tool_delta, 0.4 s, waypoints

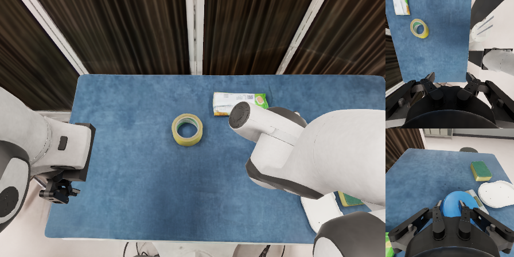R 318 796 246, 67 74 -1, 3 -4 -100, 43. L -252 533 116, 0 100 0, -4 0 -100, 85. Camera 849, -2 93 36, 100 2 0

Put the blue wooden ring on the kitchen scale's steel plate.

R496509504497501500460
